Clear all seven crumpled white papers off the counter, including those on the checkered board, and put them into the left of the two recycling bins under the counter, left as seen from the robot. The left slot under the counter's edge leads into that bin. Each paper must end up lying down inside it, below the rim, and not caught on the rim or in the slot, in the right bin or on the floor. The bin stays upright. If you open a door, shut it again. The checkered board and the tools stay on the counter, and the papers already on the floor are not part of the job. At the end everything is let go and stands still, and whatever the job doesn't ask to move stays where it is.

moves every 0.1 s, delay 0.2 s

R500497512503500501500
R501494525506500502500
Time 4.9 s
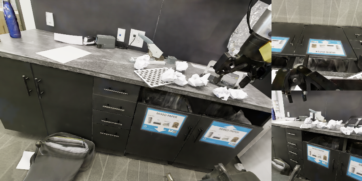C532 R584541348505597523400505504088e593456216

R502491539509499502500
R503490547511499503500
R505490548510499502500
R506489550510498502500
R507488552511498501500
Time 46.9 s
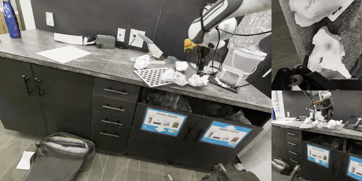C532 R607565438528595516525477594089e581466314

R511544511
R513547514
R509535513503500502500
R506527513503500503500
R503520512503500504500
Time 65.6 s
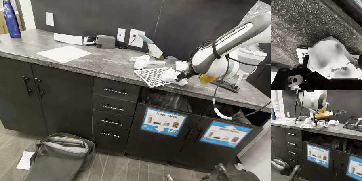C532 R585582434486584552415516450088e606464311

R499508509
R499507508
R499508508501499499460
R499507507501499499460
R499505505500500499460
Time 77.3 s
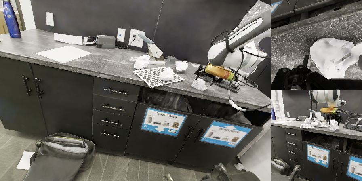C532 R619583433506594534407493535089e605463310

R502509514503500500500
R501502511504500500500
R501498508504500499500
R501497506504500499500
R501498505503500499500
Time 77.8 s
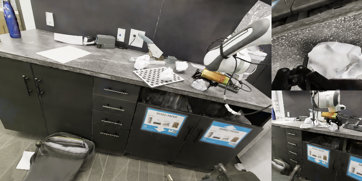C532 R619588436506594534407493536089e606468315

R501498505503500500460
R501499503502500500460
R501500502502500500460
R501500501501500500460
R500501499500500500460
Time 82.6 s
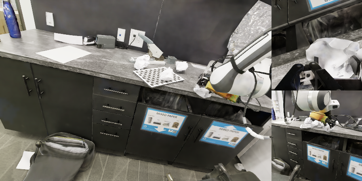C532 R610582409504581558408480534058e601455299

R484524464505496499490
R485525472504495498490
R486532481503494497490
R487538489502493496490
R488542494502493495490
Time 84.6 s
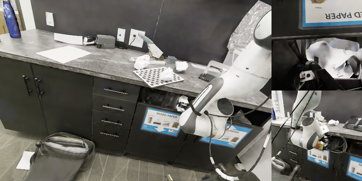C532 R600620420504563577401495510058e599495334

R498508544514499496490
R497510544514500496490
R497511541513500497490
R497511539513500497490
R497508530511499497490
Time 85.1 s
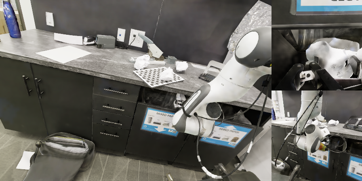C532 R600623434506553584400497509058e598508338

R497506526510499497490
R497504524510499497490
R496503523509499498490
R495502521509499498490
R495502519508499498490e486528502
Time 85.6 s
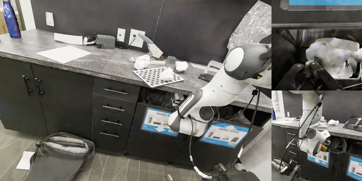C532 R601626442507547588400498509058e597518340

R495502517508499498490e486527502
R495501516508499498490
R493501516508500499490
R494500513508500500490
R493500510507499500490
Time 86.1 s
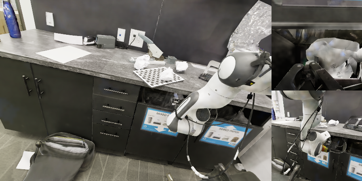C532 R601627446508544590400500509058e595524340

R494499507506499500490
R495498506505499500531
R494497505505499500531
R494497505505499500531
R494499503504499501523
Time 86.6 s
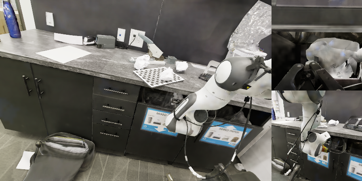C532 R601628448509541591400501509066e594527341

R495500502502500501514
R498501501
hold
R502499500
R502499500
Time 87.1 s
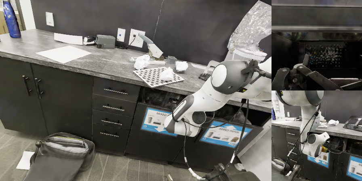C532 R599628449508538592400500509089e593529341

R502499499
hold
hold
hold
hold
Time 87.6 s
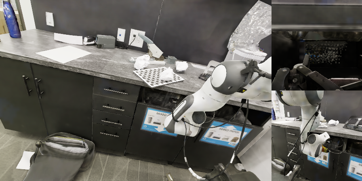C532 R600627449508538592400500509089e592529341

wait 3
R494502488495499501500
R487504477491498501500
R480503465486497502500
R474500457482496503500
R473497457481496503500
R472491454480495502500
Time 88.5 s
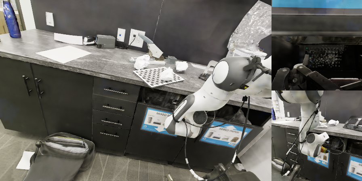C532 R597629443507544589400499508089e592523340

R472486452479495502500
R473484451479494501500
R470474446478494501500
R467465442477493501500
R464453443478493500500
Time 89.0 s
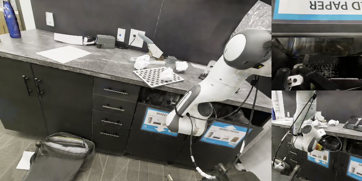C532 R589625430502561579400498505089e590503337

R464443445479493500500
R466434457483493499500
R468430467486493499500
R473432481491493498500
R477435493494493497500
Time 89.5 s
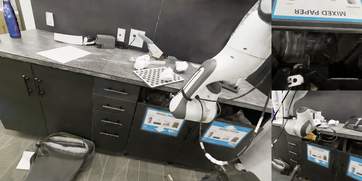C532 R576607417496576565400496499089e586477324

R481441504497493497500
R483446513499493497500
R486449520500493497500
R487450527501493496500
R487449534501494496500
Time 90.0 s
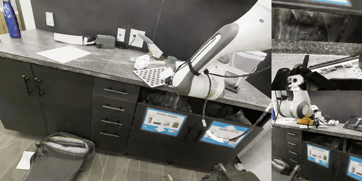C532 R569583420493577564400496494089e584460308

R486448538502494496500
R488464528501495497500
R491480517499495498500
R496495507498496498500
R498502502498497497500
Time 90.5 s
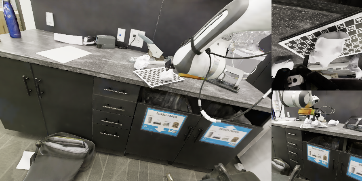C532 R565566431492574567401498490089e583456303

R498503501498497497500
R498503501498497498500
R498502502499497498500
R498500503
R499500503
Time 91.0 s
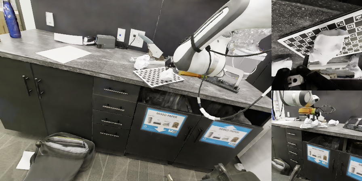C532 R565567431492575565401500488089e583456302

R499500502
hold
hold
hold
hold
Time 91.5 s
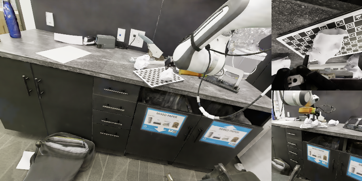C532 R565566431491575565401500487089e583456302

hold
hold
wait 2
R499510511
R498520522
R498528530
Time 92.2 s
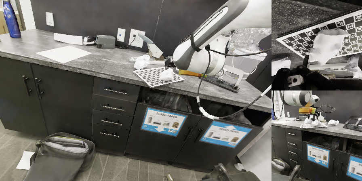C532 R565567431491575565401500487089e583458304

R497535536
R496539538
R496533534
R496526529
R497515522
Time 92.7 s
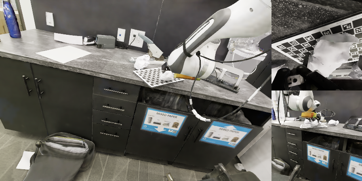C532 R564579441492577564401500487089e582465313

R497507516
R498501511
R498498507
R499497504
R499497503
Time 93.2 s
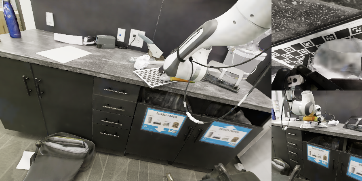C532 R563584446491577564401500487089e581471319

R499498502502500500460
R500498502502500500460
R499498502502500500460
R499499501501500500460
R499500500500500500460
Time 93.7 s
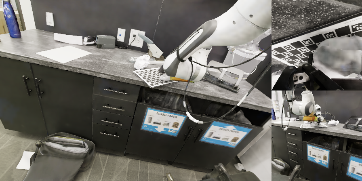C532 R563583446492576565401500487067e581471319

R499501500500500500460
R500501500500500500460
R500501500500500500460
R500501499500500500460
R501500499
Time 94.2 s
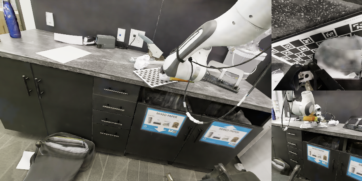C532 R563583447491575565401500487062e581471319

R501500499
hold
hold
R501493499
R501485499
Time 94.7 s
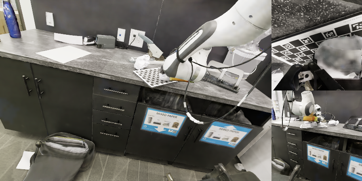C532 R563583447491575565401500487062e581471319

R501463499
R501441499
R501447497
R499462493
R499481490497500500490
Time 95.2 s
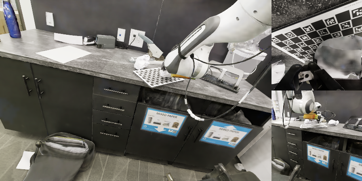C532 R564573449491573567401500487062e582468317

R499496489496500500490
R500502489496500500490
R499501490496500499490
R499498492
R499495494
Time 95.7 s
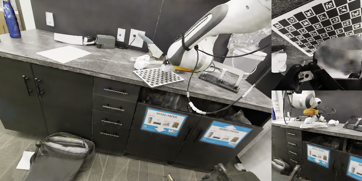C532 R563569448491574566401500487062e582465313

R499495495
R500497497
R501499499
hold
R500502501
